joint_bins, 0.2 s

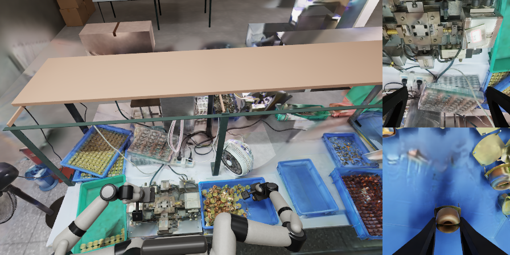R joints -2 81 -15 -99 -21 -13 -61, 368 -450 58, 0 0 -100, 97 24 0, 27. L joints 49 100 100 -142 18 -50 -88, 296 189 326, 31 1 -95, 0 100 1, 89. Camera -124 -57 1288, 67 -1 -74, -4 -100 -3

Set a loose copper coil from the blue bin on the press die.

122 154 123 104 137 118 132 46 128 128 128 128 128 128 128 252
